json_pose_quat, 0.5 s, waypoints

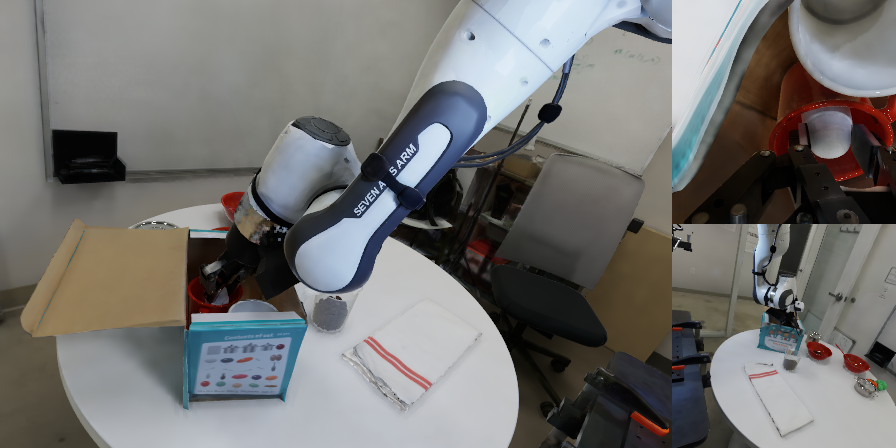R 692 191 87, 35 7 -93, -17 99 1, 33. Camera 253 491 490, 57 -71 -41, -68 -69 25
{"arm": {"position": [0.692, 0.191, 0.087], "rotation": [0.182, -0.081, 0.980, 0.019], "gripper": 0.033}}

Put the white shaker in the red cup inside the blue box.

{"arm": {"position": [0.696, 0.191, 0.079], "rotation": [0.190, -0.078, 0.979, 0.012], "gripper": 0.048}}
